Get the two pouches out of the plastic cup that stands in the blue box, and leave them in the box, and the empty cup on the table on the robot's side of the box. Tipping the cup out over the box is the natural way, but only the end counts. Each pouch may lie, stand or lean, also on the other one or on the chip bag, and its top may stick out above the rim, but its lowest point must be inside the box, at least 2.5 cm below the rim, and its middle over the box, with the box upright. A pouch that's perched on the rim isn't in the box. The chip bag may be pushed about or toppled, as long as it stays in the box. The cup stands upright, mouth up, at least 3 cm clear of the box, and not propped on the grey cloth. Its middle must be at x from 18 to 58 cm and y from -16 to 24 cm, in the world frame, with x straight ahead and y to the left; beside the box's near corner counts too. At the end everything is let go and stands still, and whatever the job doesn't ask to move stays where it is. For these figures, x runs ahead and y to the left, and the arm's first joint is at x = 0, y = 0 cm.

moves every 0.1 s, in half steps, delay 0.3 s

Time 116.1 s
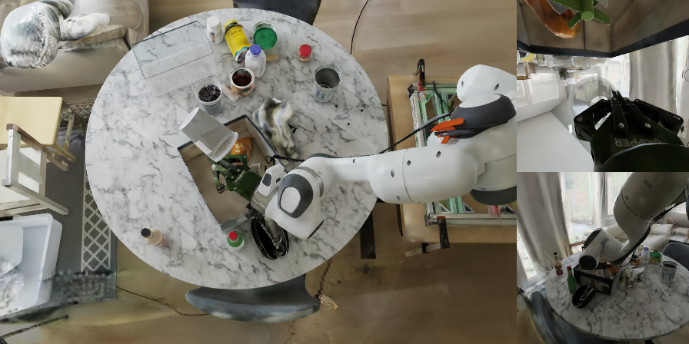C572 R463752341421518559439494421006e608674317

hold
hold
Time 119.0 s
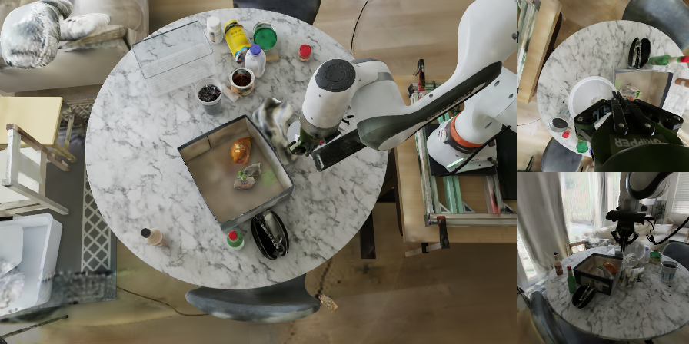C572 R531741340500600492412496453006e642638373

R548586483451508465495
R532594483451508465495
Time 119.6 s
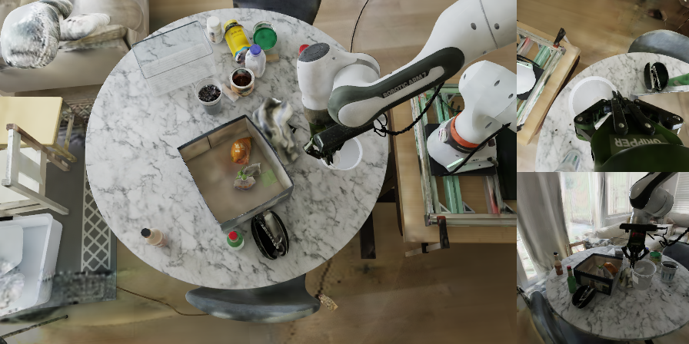C572 R548757338525586456409505458006e635639368

R478554490488500494495
R480544484490500498495
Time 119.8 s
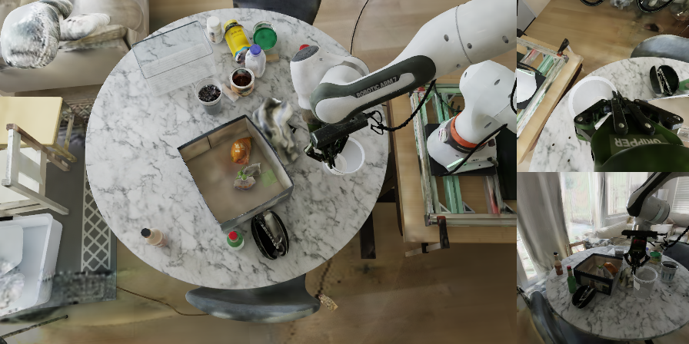C572 R550766339532578446409510460006e625643360

R482526484490502500495
R484520486492502500495
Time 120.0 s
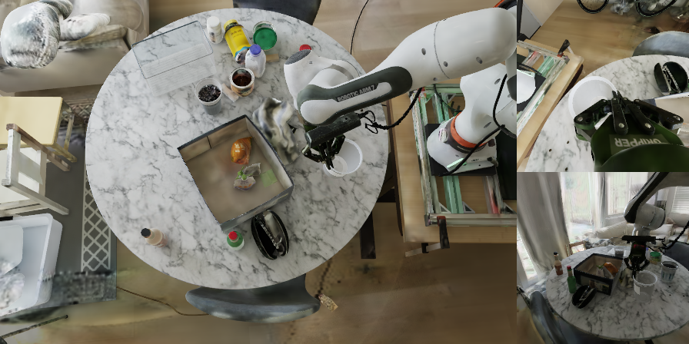C572 R550770339534576445409512460006e621645356

R484516488492504502495
R484514488490504502495
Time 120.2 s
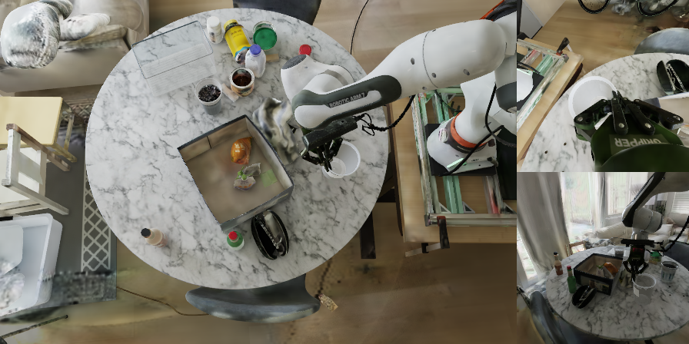C572 R549774339535576445410513459006e617648353

R486514488490504502495
R484516490492504502495
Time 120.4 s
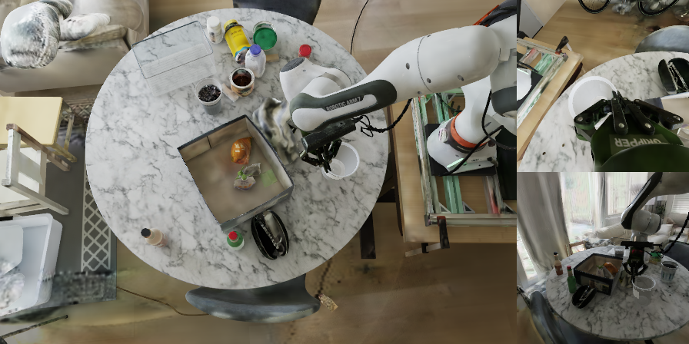C572 R549776339536576446410513459006e616648352

R484518488492504502495
R484518488492504502495
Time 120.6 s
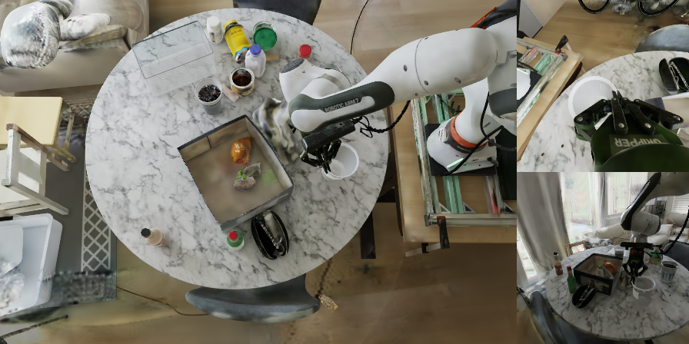C572 R549777339536576445410513459006e615649351

R484514488492504502495
R484508490492504504495
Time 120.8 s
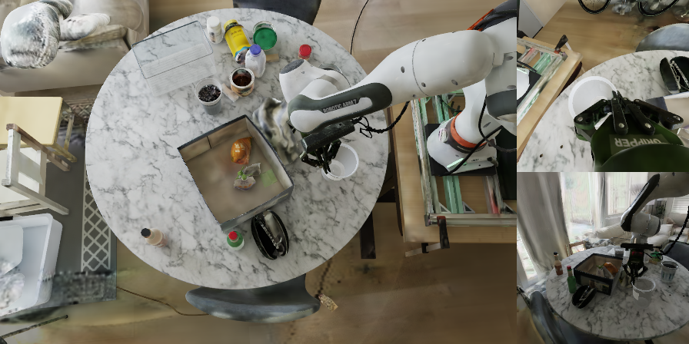C572 R549778339536575445410513459006e614650351

R484502490492504504495
R484504488494504504495
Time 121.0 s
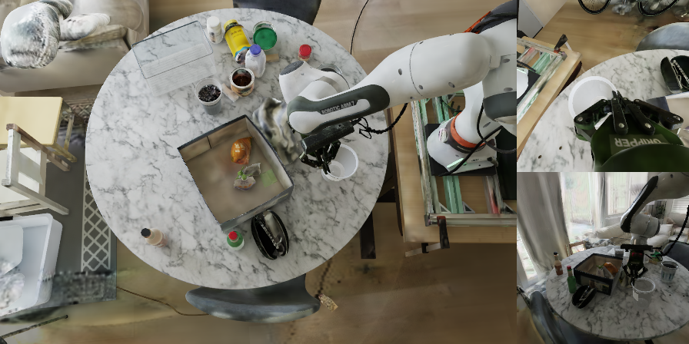C572 R549780339536575445410513459006e613650350

R484504488494504504495
R484504488494504504495
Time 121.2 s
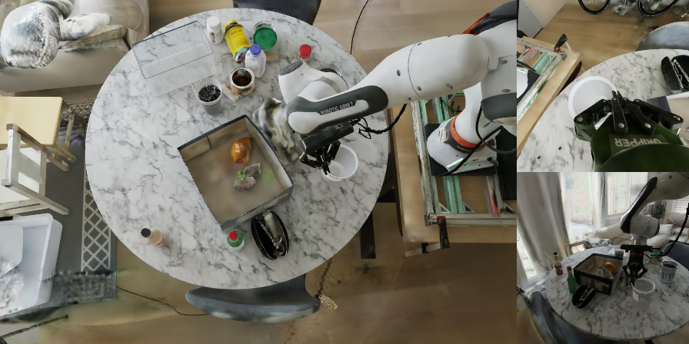C572 R549780339536575445410513459006e613651350

R486504492494502504495
R490504494
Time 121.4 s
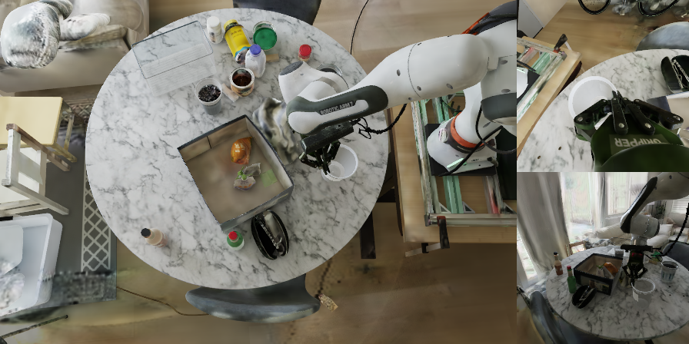C572 R549780338536575444410513459006e613651350

R494504496
R496502498
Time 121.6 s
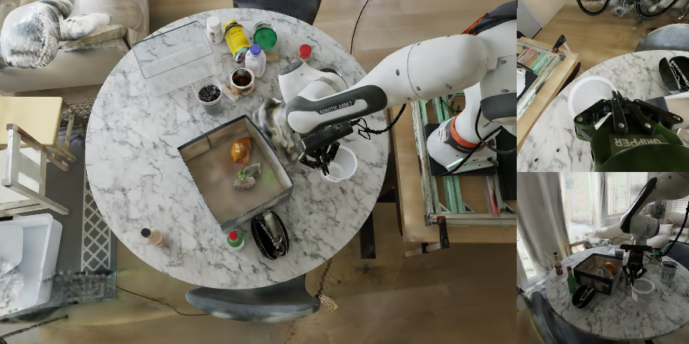C572 R548780338535574443409511460006e612651350

hold
hold
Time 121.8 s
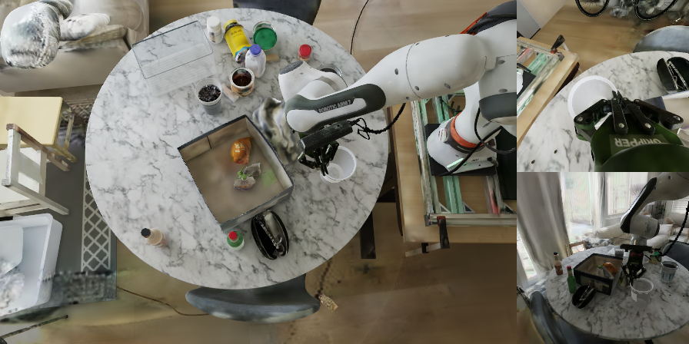C572 R548780338534574442409510460006e612651350

hold
hold
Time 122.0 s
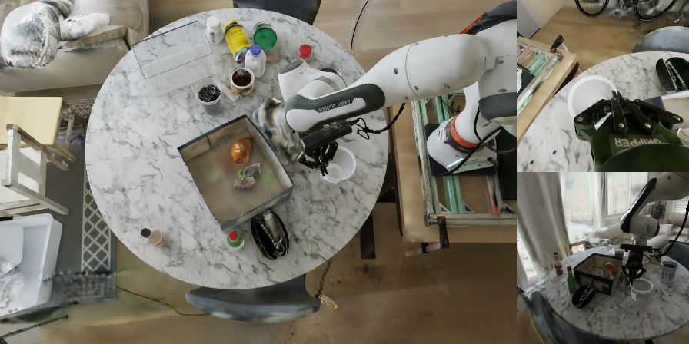C572 R547780337534574442409510460006e612651350

hold
R502502500500500498530
R502502500500500498530
R502502500502500498527
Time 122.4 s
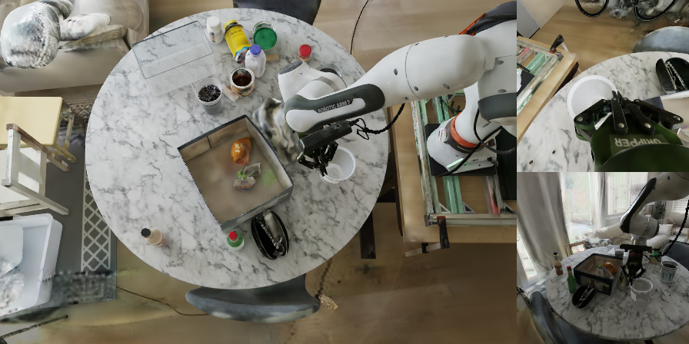C572 R547780337534574442409510460006e612651350

R502498502502500498518
R500492502500500500510
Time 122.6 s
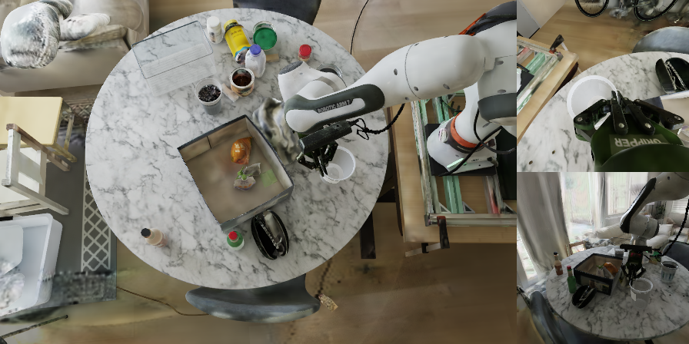C572 R547780337534574442409510460012e611651350

R500488502
R502488502
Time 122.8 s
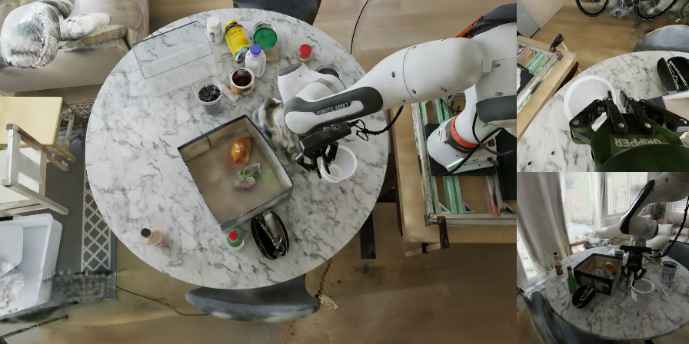C572 R547781337534574442409510459029e611652349

R504490502
R504490502
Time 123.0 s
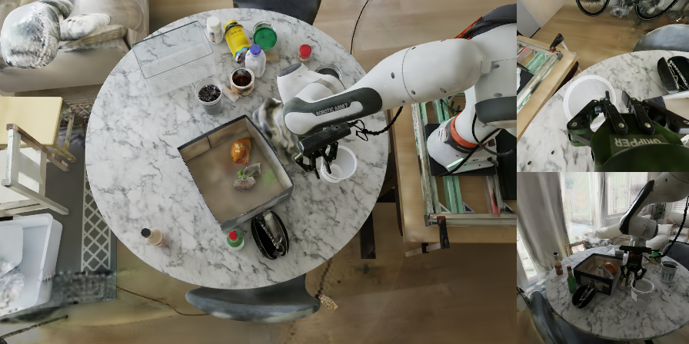C572 R547781337534574442409510459035e611652349

R504490502
R506492502
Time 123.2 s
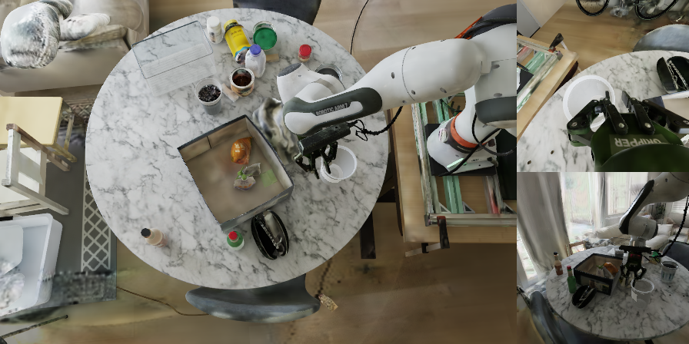C572 R547781337534574442409510459035e611652349

R506494502
R508496502
R502476510502500498505
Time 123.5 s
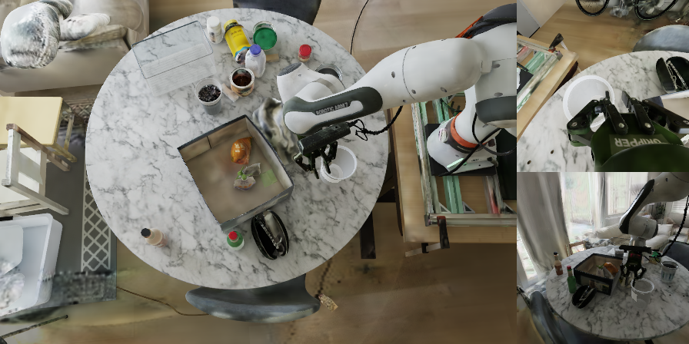C572 R546781337534574442409510459035e611652349

R498456518502500498505
R489416532502500498523
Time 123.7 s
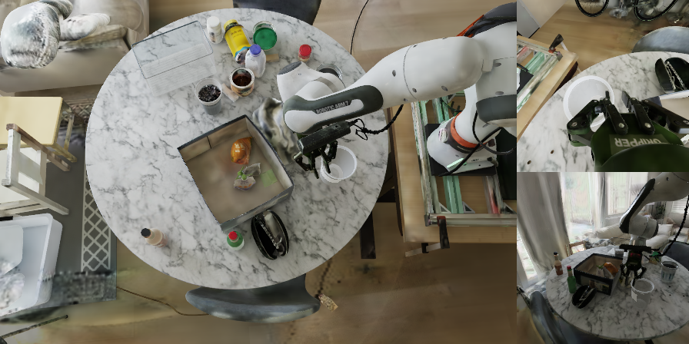C572 R546780337534574442409509460035e611652350

R477384542500502500520
R469368547500502500540
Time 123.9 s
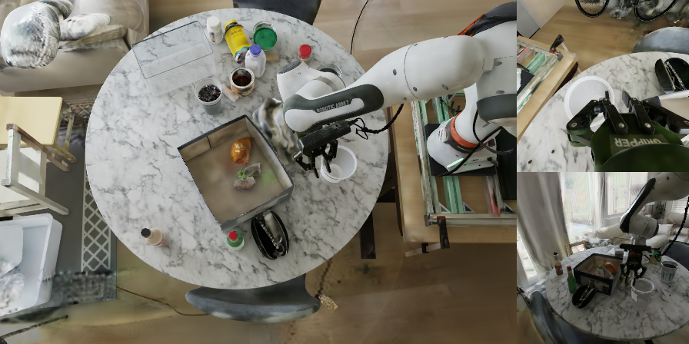C572 R546779338534574442409510459039e612651350

R467364549500502500537
R477404532502500500528
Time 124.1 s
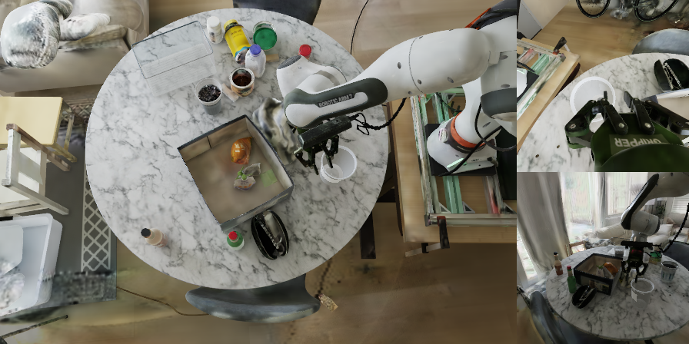C572 R546774340535574442409510459048e614649353

R484448516504500500520
R494486502504498498511
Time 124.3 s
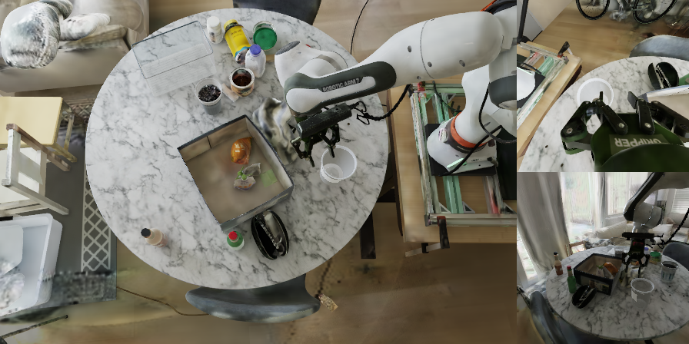C572 R544764344534573441409510460065e617647356

R498506496506498496500
R498512496506496496500
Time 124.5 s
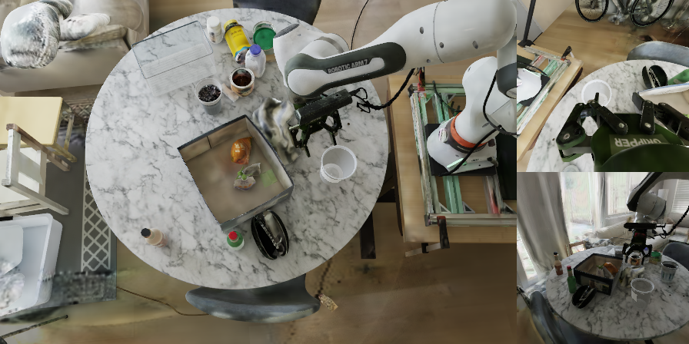C572 R542755347533573440409509461082e620645360

R496512496506496498500
R494512496
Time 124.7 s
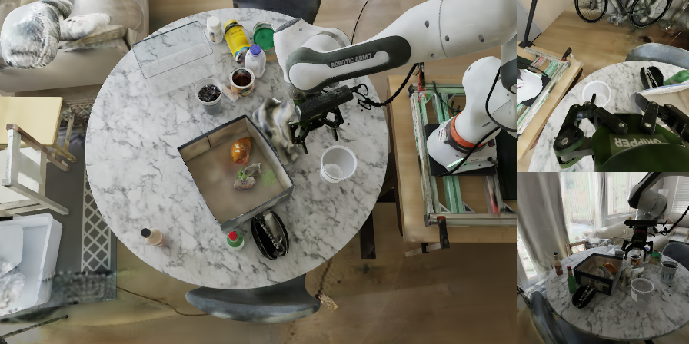C572 R542753347532573440408508461089e621644361

R492510498
R492506500
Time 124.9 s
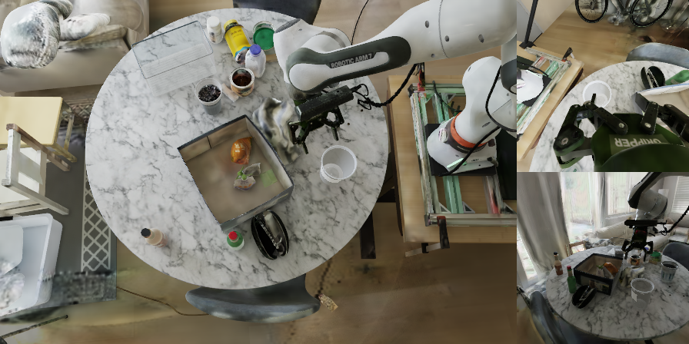C572 R542754347533573440409509461089e621644361

R494502500
hold
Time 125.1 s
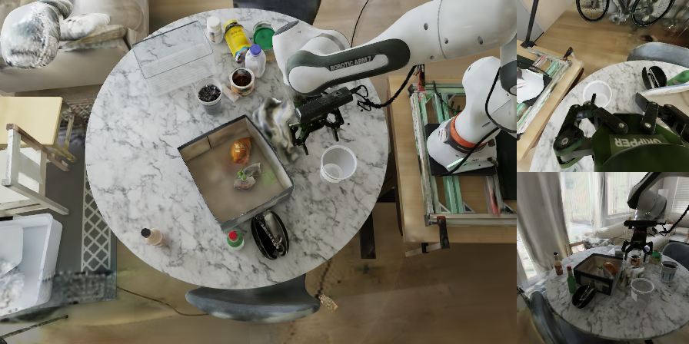C572 R542754347534573441409510460089e620645360

hold
hold
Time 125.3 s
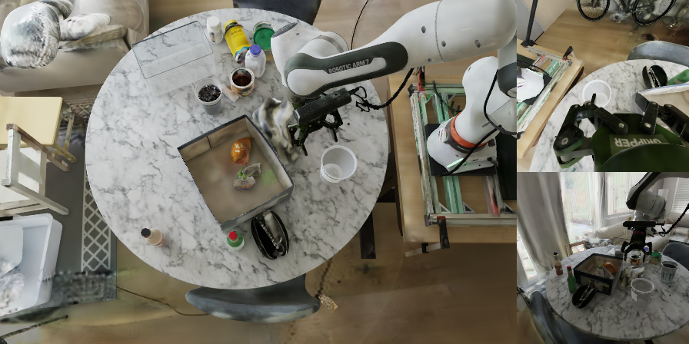C572 R542755347534574442409510460089e620645360

hold
hold
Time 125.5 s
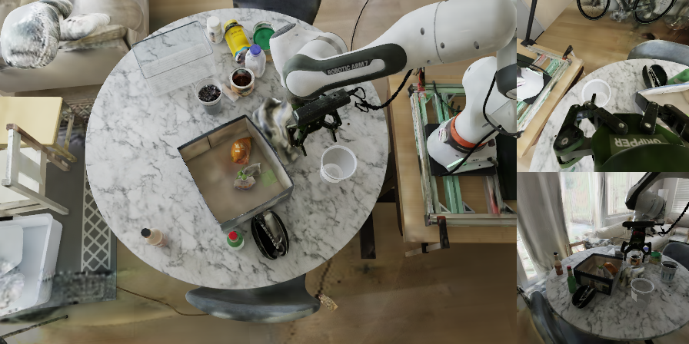C572 R541755347534574443409511459089e619645359

hold
hold
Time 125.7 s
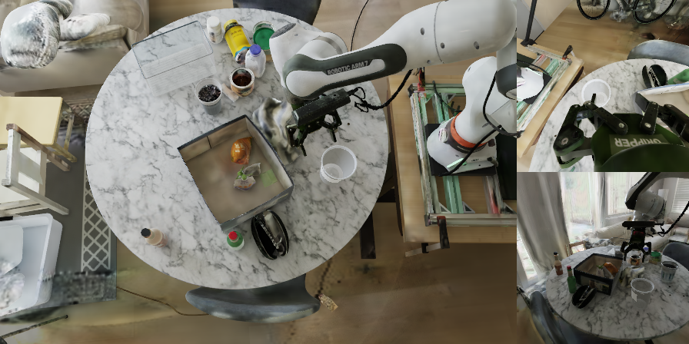C572 R541755347534574443409511459089e619645359

hold
hold
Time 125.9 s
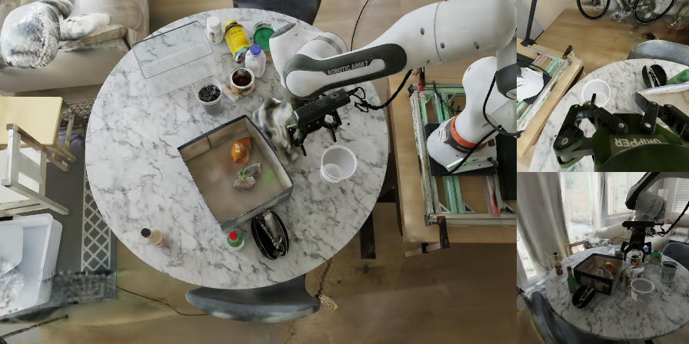C572 R541755347534574443409511459089e619645359

hold
hold
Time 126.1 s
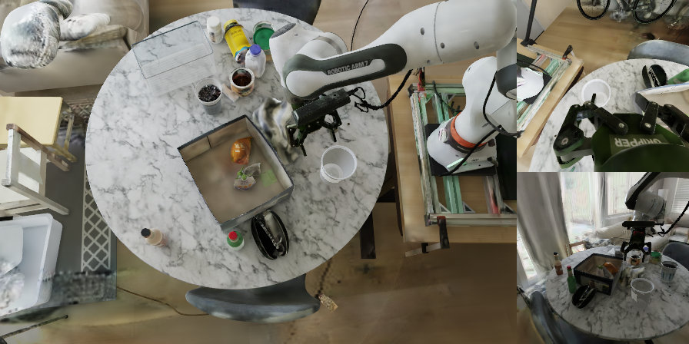C572 R541755347534574443409511459089e619645359

hold
hold
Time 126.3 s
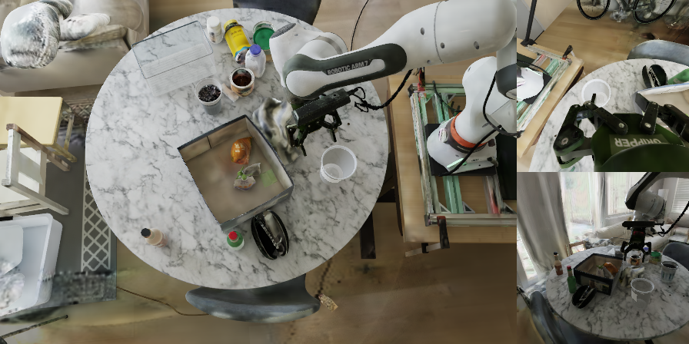C572 R541755347534574443409511459089e619645359

hold
hold
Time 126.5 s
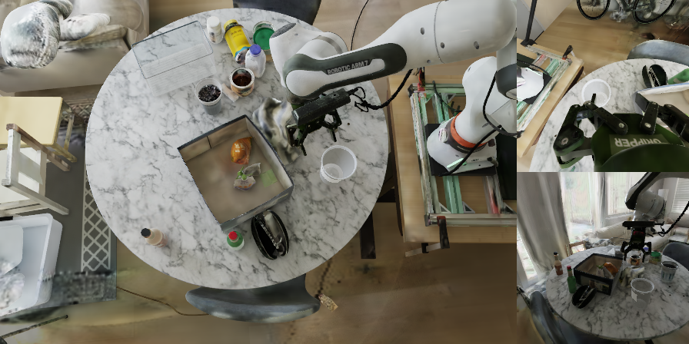C572 R541755347534574443409511459089e619645359

hold
hold
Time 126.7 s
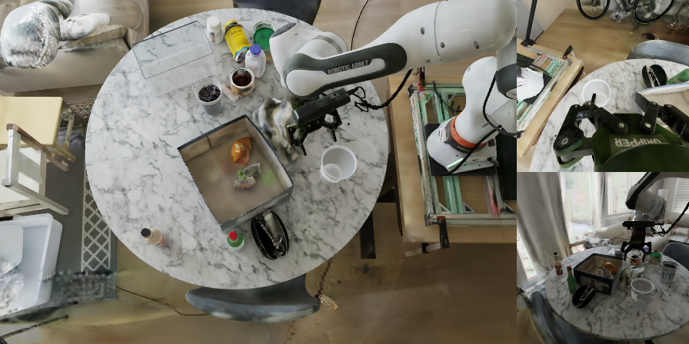C572 R541755347534574442409510459089e619645359

done
